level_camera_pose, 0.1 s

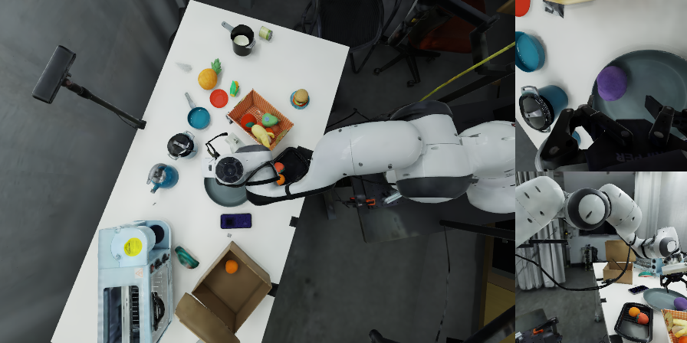R -135 781 107, -19 97 16, 71 25 -66, 88. Camera 886, 0 99 10, 100 0 0
R466695277481597516571525434088

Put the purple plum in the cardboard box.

R466695278483597516570524433088
